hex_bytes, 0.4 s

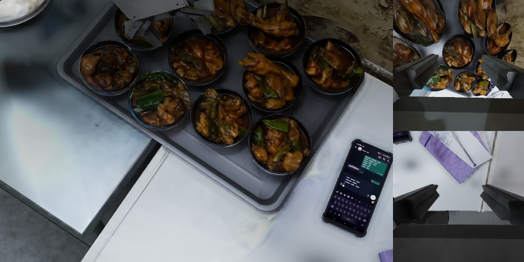R 353 865 -27, 1 100 3, 84 1 -54, 74. L -24 918 509, 32 95 3, 94 -32 11, 74. Camera 1043, 0 94 34, 100 0 0

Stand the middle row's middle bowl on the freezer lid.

80080080080080080000080475D8257EC80181ACD4
